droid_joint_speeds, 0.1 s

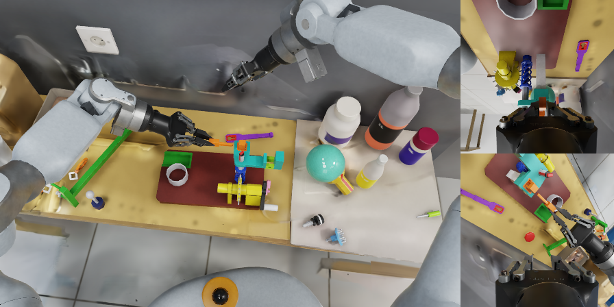R joints 54 53 -107 75 -51 46 20, 616 -126 289, 22 55 -80, -43 79 43, 30. L joints -17 -69 79 -49 113 13 -71, 544 -60 170, -26 -82 -52, 95 -30 0, 13. Camera 84 -4 991, 45 -10 -89, -23 -97 0

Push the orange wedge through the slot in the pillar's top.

[0.00, 0.00, 0.00, 0.00, -0.01, -0.01, 0.01, 0.70, 0.03, -0.06, -0.01, 0.03, -0.08, 0.00, -0.01, 1.00]
